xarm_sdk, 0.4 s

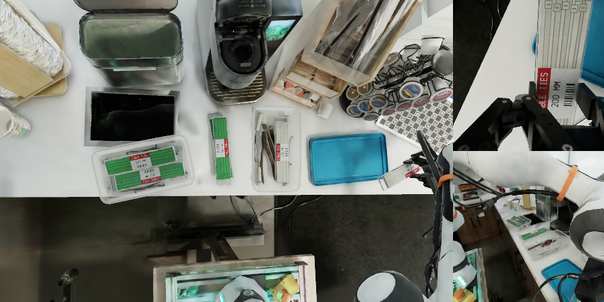R 432 -540 102, 2 2 -100, 91 42 3, 48. Camera 447 205 891, 6 -16 -98, -2 -99 16
arm.set_servo_cartesian([432.1, -540.1, 101.5, 178.3, -0.2, 114.8])
arm.set_gripper_position(466)

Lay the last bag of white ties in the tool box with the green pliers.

arm.set_servo_cartesian([433.4, -453.3, 106.8, 178.6, -0.2, 126.8])
arm.set_gripper_position(82)
